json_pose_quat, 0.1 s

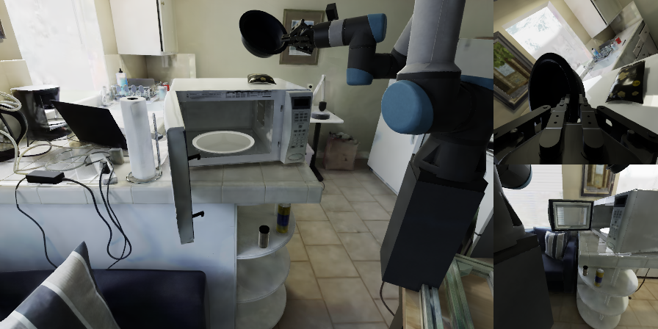R 511 -189 1058, 98 -18 -12, -22 -72 -66, 12. Camera 251 767 1028, 35 -84 -42, -92 -39 3
{"arm": {"position": [0.511, -0.189, 1.058], "rotation": [0.180, -0.673, 0.330, -0.637], "gripper": 0.012}}

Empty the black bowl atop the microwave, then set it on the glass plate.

{"arm": {"position": [0.510, -0.187, 1.057], "rotation": [0.181, -0.675, 0.331, -0.634], "gripper": 0.000}}
